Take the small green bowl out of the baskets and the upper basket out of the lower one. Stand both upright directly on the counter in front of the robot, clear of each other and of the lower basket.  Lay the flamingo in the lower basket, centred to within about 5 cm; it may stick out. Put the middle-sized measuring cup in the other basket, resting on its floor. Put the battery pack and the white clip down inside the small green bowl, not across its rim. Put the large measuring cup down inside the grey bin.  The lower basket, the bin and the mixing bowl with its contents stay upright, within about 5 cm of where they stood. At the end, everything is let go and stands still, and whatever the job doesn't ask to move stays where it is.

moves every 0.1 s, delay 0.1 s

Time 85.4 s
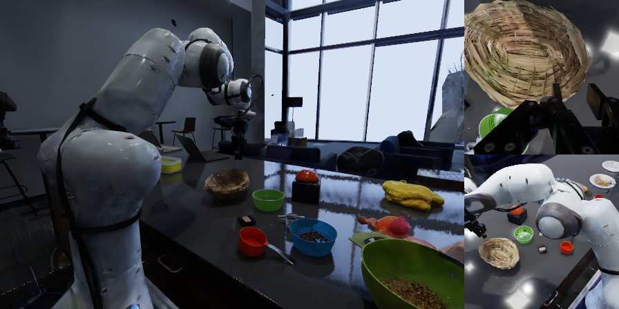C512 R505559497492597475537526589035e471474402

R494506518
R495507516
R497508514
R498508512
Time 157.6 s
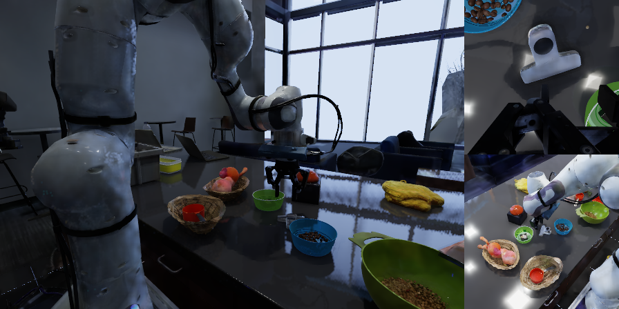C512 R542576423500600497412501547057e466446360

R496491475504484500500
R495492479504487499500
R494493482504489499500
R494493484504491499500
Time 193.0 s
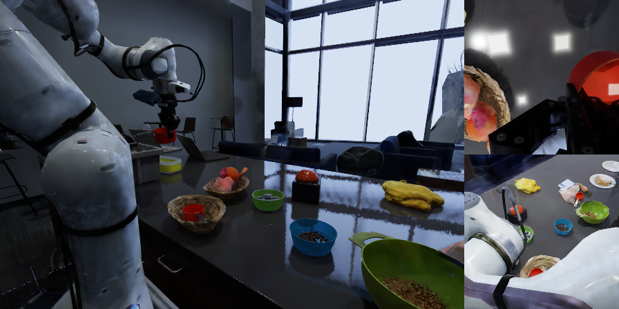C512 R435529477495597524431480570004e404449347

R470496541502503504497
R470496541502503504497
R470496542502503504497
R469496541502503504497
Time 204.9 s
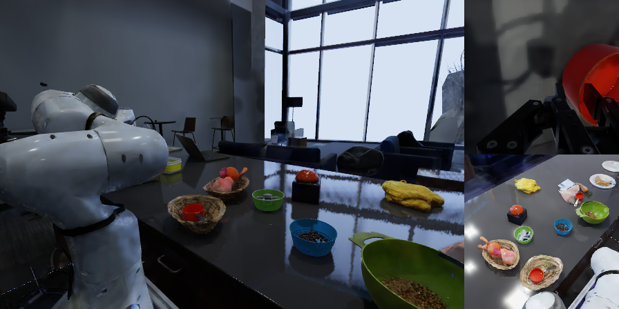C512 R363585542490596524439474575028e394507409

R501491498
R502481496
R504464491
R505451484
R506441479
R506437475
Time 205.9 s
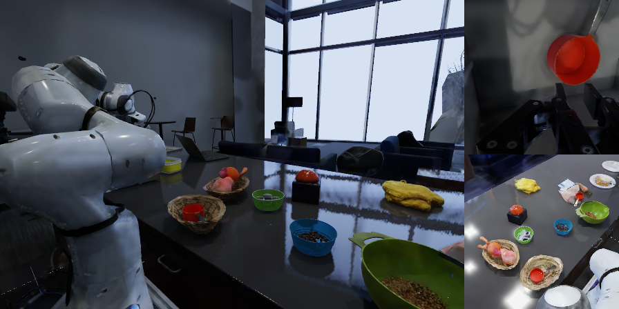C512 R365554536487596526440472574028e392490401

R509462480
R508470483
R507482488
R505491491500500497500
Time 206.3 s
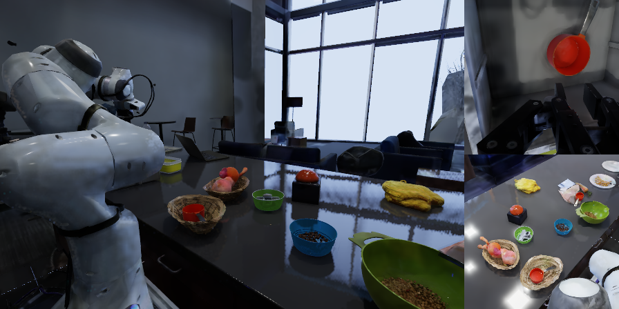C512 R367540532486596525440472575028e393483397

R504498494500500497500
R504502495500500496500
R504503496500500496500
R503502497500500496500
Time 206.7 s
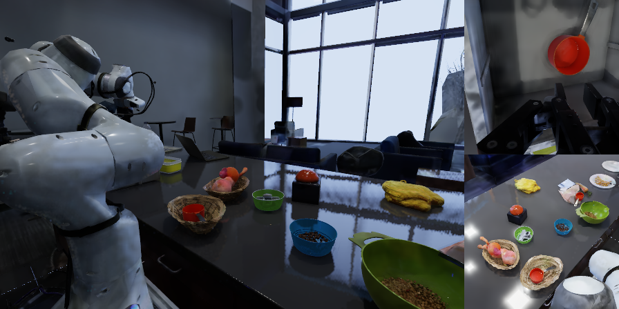C512 R367539531486596525440472575028e393481395

R503501497500500496500
R503500498500500496500
R502500498
hold
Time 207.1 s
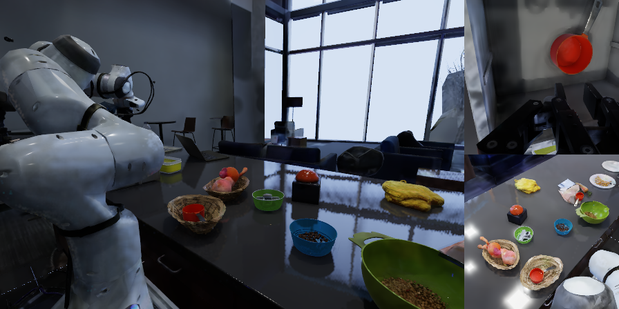C512 R368539530488596525439473574028e392481395

hold
hold
hold
hold
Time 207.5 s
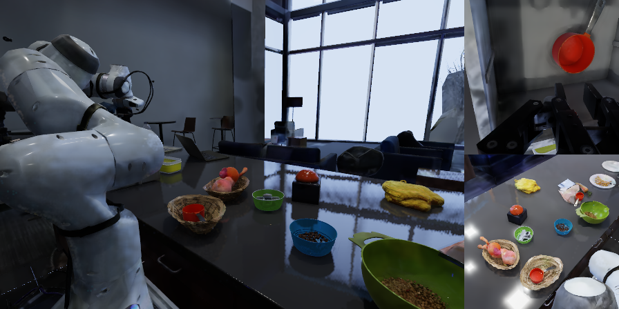C512 R368539530489596525438474574028e392481395

hold
hold
hold
hold
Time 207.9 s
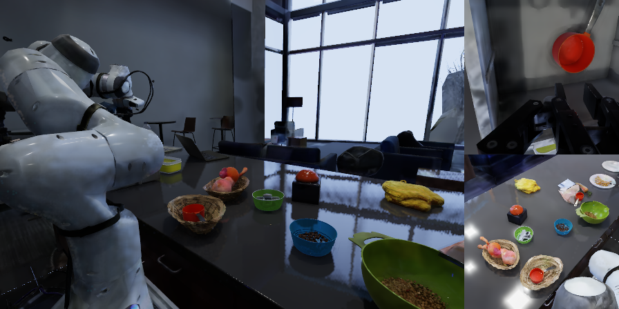C512 R368539530489596525439474575028e392481395

hold
hold
hold
hold
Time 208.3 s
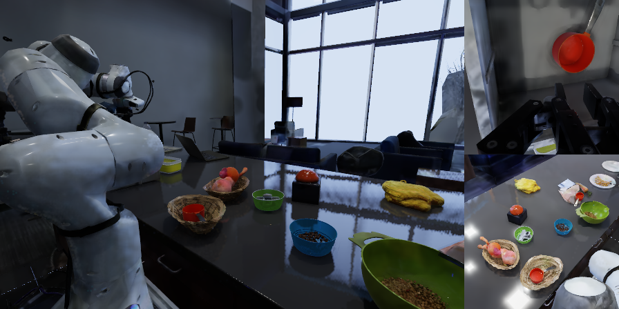C512 R368539530489596525439474575028e392481395

hold
hold
hold
hold
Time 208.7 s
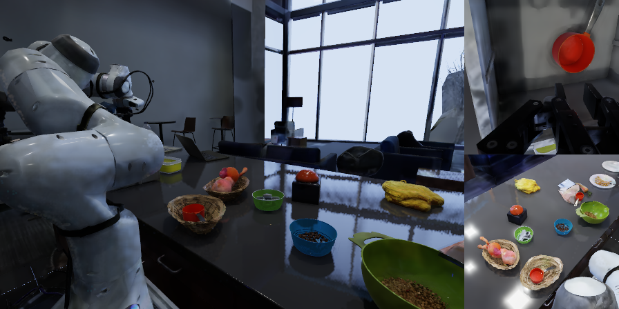C512 R368539530489596525439474575028e392481395

done
